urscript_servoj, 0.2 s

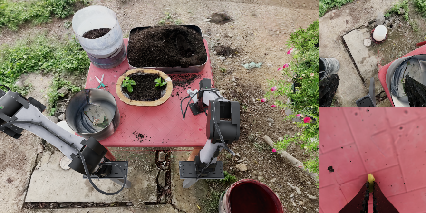R joints -3 98 53 -35 -7 -29, 314 -229 14, 17 10 -98, 43 -90 -1, 8. L joints 61 73 95 -82 0 -1, 127 466 312, 24 44 -87, 88 -48 0, 94. Camera -164 -36 962, 47 1 -88, 0 -100 -1
servoj([-0.0536, 1.7145, 0.9232, -0.6075, -0.1145, -0.4996]) # right
rq_move(234) # right
servoj([1.0621, 1.2707, 1.6518, -1.4284, -0.0018, -0.0126]) # left
rq_move(0) # left

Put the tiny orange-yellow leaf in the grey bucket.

servoj([-0.0484, 1.7020, 0.9216, -0.6174, -0.1139, -0.4965]) # right
rq_move(246) # right
